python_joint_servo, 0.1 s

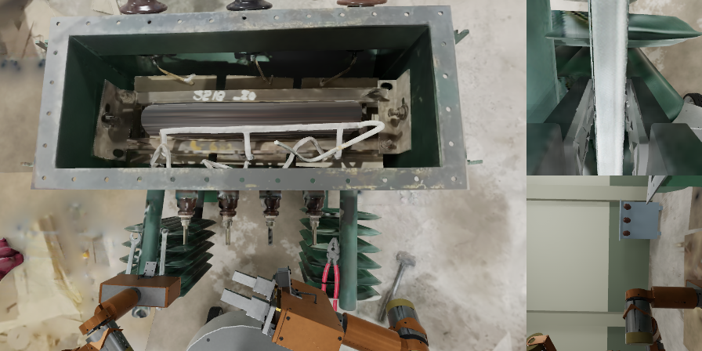R joints -64 84 96 -123 85 56 27, 395 -63 951, 33 94 0, 1 -1 -100, 84. L joints 39 96 -56 -93 -7 107 -51, 314 189 623, -1 -1 -100, -3 -100 1, 12. Camera 535 -126 1404, 7 5 -100, 1 -100 -5
right.servo_j([-1.120, 1.462, 1.670, -2.140, 1.476, 0.983, 0.477])
right.gripper.move(0.084)
left.servo_j([0.674, 1.671, -0.986, -1.621, -0.118, 1.865, -0.894])
left.gripper.move(0.012)

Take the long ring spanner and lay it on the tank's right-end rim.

right.gripper.move(0.077)
left.gripper.move(0.000)
